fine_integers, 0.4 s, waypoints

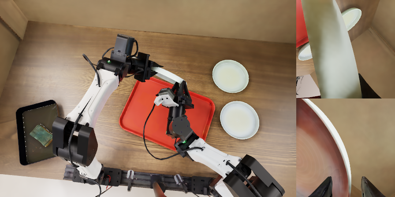R 360 -52 250, 100 -7 4, -8 -68 73, 29. L 425 31 236, 26 -81 -53, 83 -9 55, 15. Camera 74 51 924, 31 2 -95, 9 -100 1
36015,-5153,24955,16982,6671,17198,2913,42468,3080,23623,17798,11935,-3258,1498

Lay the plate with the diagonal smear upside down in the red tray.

31532,-7093,26289,17421,6039,17849,3675,40550,2384,21986,17832,10518,-2737,0
